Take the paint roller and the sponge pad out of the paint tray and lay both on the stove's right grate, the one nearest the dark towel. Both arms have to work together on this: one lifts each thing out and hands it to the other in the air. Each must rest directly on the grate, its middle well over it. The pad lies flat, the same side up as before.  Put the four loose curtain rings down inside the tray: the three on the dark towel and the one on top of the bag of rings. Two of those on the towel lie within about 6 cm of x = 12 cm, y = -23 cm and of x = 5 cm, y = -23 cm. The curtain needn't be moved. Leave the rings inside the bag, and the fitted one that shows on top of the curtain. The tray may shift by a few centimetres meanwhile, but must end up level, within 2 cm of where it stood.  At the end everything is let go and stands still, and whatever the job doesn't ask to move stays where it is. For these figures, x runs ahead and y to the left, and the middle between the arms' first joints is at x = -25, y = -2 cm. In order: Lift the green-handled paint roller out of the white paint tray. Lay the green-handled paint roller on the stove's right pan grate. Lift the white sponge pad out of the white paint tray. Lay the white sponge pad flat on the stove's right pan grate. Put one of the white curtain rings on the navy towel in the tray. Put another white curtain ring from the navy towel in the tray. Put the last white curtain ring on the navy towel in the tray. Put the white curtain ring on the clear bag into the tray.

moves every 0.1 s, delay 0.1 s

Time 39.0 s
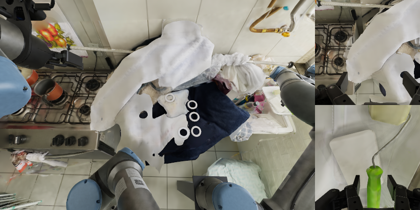C562 R725720362518597486595486527048 L428584324502587548600500498088

R500500499500500500460
R500500500500500500471
R500500500500500500475
R500500500500500500475
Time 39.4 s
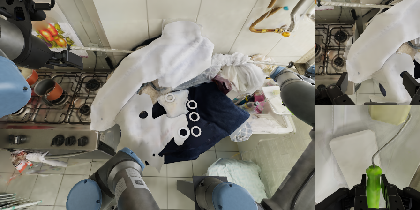C562 R725720362518597486595486527026 L428584324502587548600500498088

R500500500500500500475
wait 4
R500494498500503500490
R499488497500506500490
R499483496500509500490
R499481497501509500490
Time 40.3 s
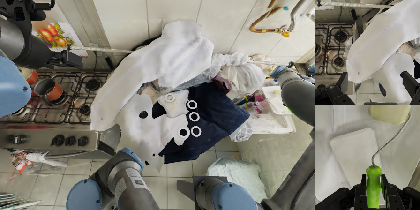C562 R724718361517597485596486523026 L428584324502587548600500498088

R500482498501508499490
R500482498501508499490
R499483497500508500490
R499481497500509500490
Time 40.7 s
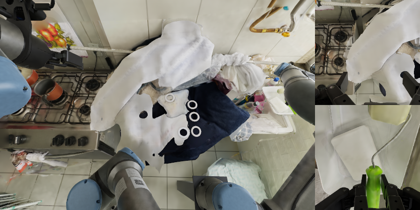C562 R724713360516597484598486512026 L428584324502587548600500498088

R499480497500509500490
R500482498500508499490
R500488499500505500490
R501493500
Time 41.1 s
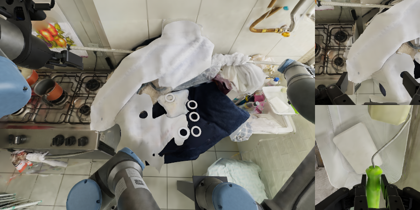C562 R723707358514597482599486502026 L428584324502587548600500498088

R501497500
R501498500
R501498501
R501498501
hold
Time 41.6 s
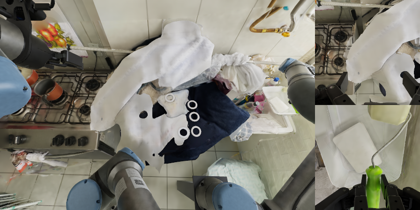C562 R723706359514597482599486501026 L428584324502587548600500498088

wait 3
R498497499501501500490
R491489498501505500490
R481478497502510500490
R471467495503515500490
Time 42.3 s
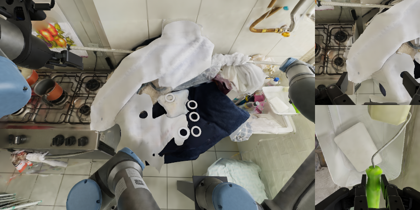C562 R722704358513597482599486497026 L428584324502587548600500498088

R461459492504519500490
R454453487504523500490
R447450483503525500490
R443450479503527501490
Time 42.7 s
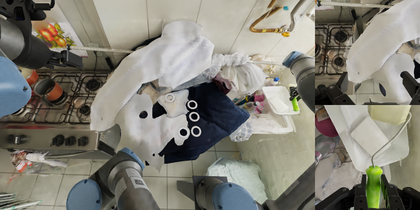C562 R708689354509598484595487472026 L428584324502587548600500498088

R441453475503527501490
R442457472503527501490
R444462471502525501490
R449469472501523502490
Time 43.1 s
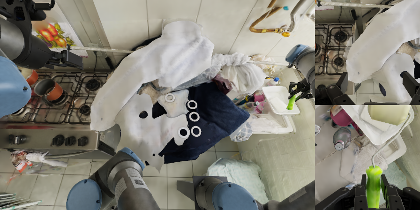C562 R687672345503599485580489441026 L428584324502587548600500498088

R456475475500519501490
R466483480500514501490
R478490487500509500490
R490497495500504501490
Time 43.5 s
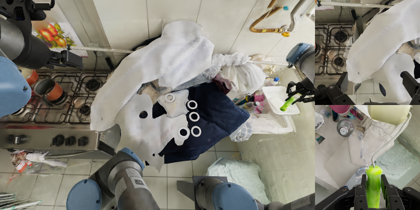C562 R673663336498599486565490425026 L428584324502587548600500498088

R497500499
hold
hold
hold
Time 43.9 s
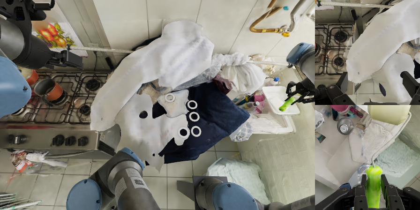C562 R671662336497599486563491423026 L428584324502587548600500498088

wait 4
R497498502
R488493505500501499490
R474485511500503499490
R460476515500505498490
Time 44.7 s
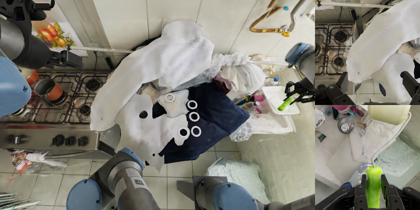C562 R669662337497599485563490423026 L428584324502587548600500498088

R449469518500507497490
R438464518499508497490
R429460517499509496490
R422459513500510496490
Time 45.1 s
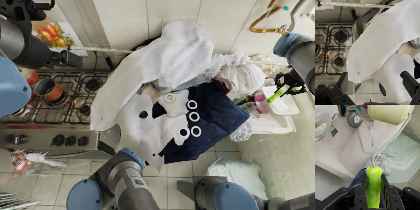C562 R653653342499599485557488418026 L428584324502587548600500498088

R417458507500511495490
R416458500500511496490
R415459494500511496490
R418461488501511495490
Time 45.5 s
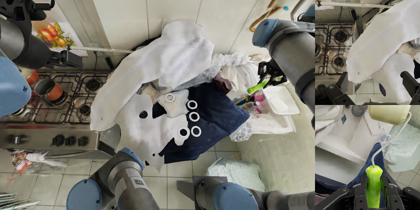C562 R620637345502599484543485411026 L428584324502587549600500498088

R421464482502512495490
R429467477502511495490
R436471473502511496490
R444475472501510496490
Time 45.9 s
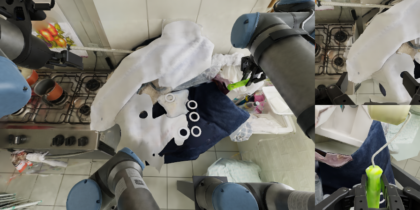C562 R593624338506599485529484406026 L428584324502587549600500498088

R453479472501509497490
R462482474501507497490
R471486478502506498490
R479490483502505498490
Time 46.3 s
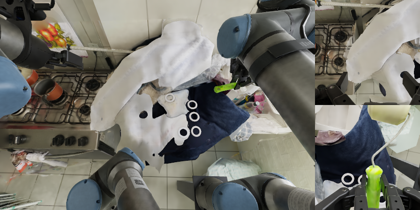C562 R576617329508599486518484403026 L428584324502587549600500498088

R488494489501503499490
R495497495
R499499498
hold
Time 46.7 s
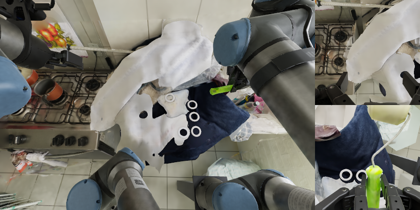C562 R572615325509599486515485402026 L428584324502587549600500498088

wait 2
L503501504501502500500
L513504513502507499500
L530508527504514498500
L550513539506522497500
L570517545508528497500
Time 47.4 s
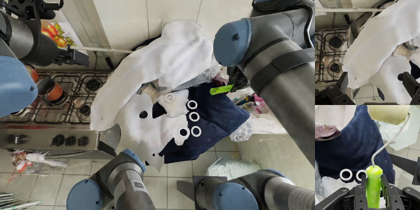C562 R572615325509599486515485402026 L435585330508586551599498487088

L590521545509533495500
L609524538509537494500
L625527525510539493500
L635529508510540492500
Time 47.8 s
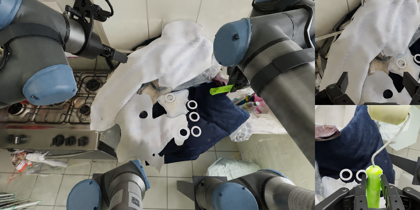C562 R572615325509599486515485402026 L462591344531579552588497453088

L640530489509540491500
L636529471508539491500
L626527456507536491500
L609524447506532491500
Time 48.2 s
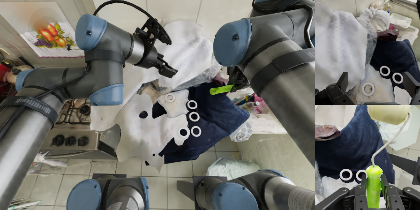C562 R572615325509599486515485402026 L517603341565567535549498413088

L588521447504527492500
L565516454503521494500
L539510469502513496500
L517505485501506498500
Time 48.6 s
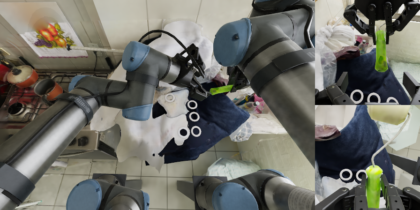C562 R572615325509599486515485402026 L545609325578560516521499402088

L504502496
hold
hold
hold
L505504501500500500461
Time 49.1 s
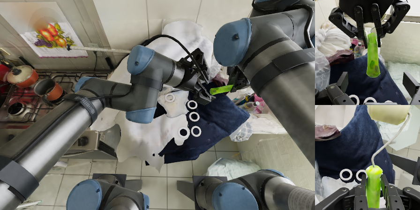C562 R572615325509599486515485402026 L550610321580558513516500401088

L510507502500500500461
L514509503500500501461
L514509503500500501476
L514509503500500500491
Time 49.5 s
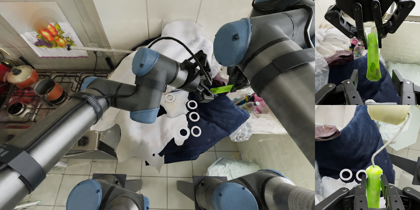C562 R572615325509599486515485402026 L553613322580559512515500401053

L510506502
L509506502
L510507502
L509507502
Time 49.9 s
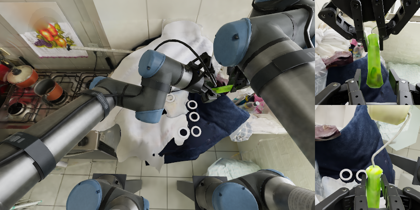C562 R572615325509599486515485402026 L557615323580558512515500401049

L505503501
hold
L501499500500499500460
L501499500500499500460
